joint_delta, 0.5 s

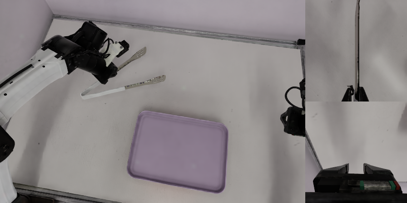R joints 7 86 75 -53 3 7, 358 -364 182, 43 0 -90, -1 100 -1, 26. L joints -22 124 108 -51 7 15, 468 186 111, 30 -25 -92, -63 -78 1, 5. Camera 131 -14 758, 36 7 -93, 15 -99 -1

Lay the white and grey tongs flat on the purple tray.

L347445460528557590495
